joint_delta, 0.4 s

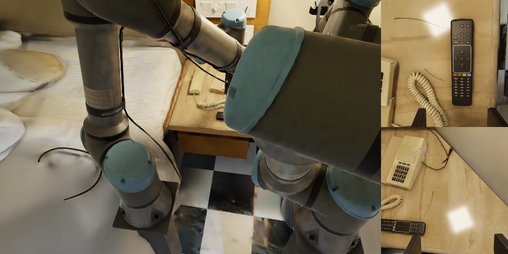R joints 68 -114 135 -134 -73 -22, 440 -197 505, 49 12 -87, 8 -99 -9, 76. L joints 49 -76 120 -139 -85 52, 485 38 330, 10 0 -99, -99 4 -10, 66. Camera -328 2 1023, 65 17 -74, 17 -98 -8

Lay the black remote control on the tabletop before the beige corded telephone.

R500500500500500500501 L515277529620560519500
